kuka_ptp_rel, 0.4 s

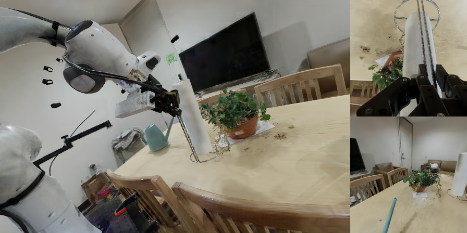R joints -11 -27 0 -163 54 157 -81, 434 -64 310, 52 22 -82, -38 93 1, 17. Camera 159 -549 426, 47 85 -22, 75 -52 -40

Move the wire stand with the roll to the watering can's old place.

PTP_REL {A1 -0.37, A2 15.16, A3 -7.61, A4 12.33, A5 6.35, A6 6.37, A7 -2.01}
GRIP(0.0)
